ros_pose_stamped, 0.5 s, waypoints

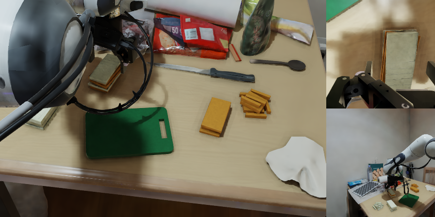R 752 -62 47, 0 0 -100, 30 95 0, 82. Camera 22 -199 743, 66 -1 -75, 7 -99 8
pose: {position: {x: 0.7518, y: -0.0616, z: 0.0473}, orientation: {x: 0.153, y: 0.988, z: 0.000, w: 0.001}}
gripper: {position: 0.0822}

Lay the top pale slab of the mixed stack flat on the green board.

pose: {position: {x: 0.7504, y: -0.0617, z: 0.0482}, orientation: {x: 0.153, y: 0.988, z: 0.000, w: 0.001}}
gripper: {position: 0.0298}
